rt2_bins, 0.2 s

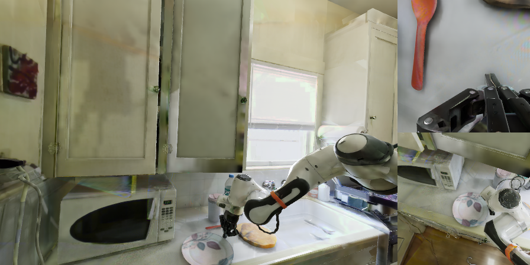R 682 -70 20, 29 1 -96, -96 3 -29, 0. Camera 95 509 549, 83 -55 -1, -55 -83 5

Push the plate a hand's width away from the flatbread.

0 128 131 128 126 127 129 253
